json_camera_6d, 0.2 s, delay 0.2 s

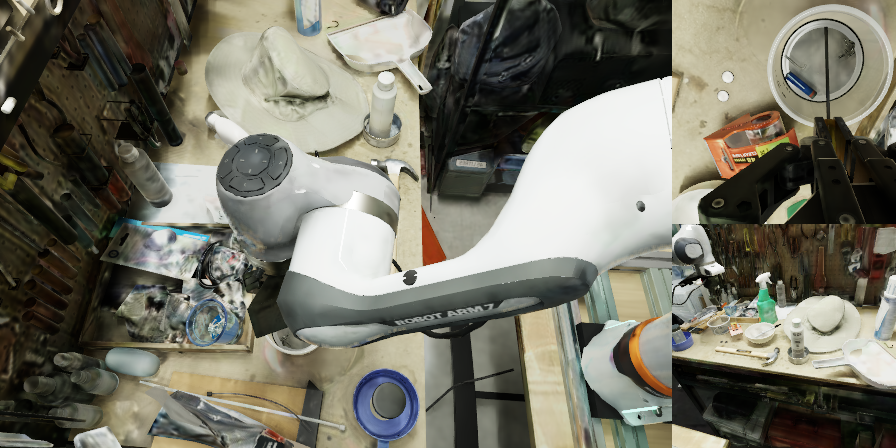R -67 101 685, 2 45 89, -95 30 -13, 10. Camera 790, -1 -45 -89
{"arm": {"position": [-0.067, 0.101, 0.685], "rotation": [0.326, 0.842, -0.430, -0.945, 0.298, -0.133], "gripper": 0.010}}

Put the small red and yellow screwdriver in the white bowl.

{"arm": {"position": [-0.052, 0.067, 0.693], "rotation": [0.283, 0.845, -0.453, -0.959, 0.256, -0.122], "gripper": 0.000}}
